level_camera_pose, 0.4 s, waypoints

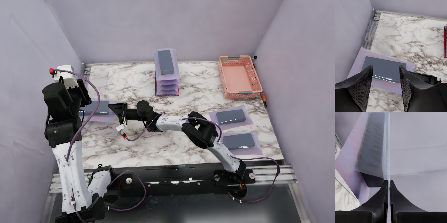R -271 780 457, -100 -6 2, 6 -100 1, 2. L -337 589 419, -22 30 93, 97 0 23, 42. Camera 959, 1 87 49, 100 -1 0
R432695364400494502506400501002 L416647355478530593597500523042

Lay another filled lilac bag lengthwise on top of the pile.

R432693364400492501508400499000 L416647355478530593597500523043
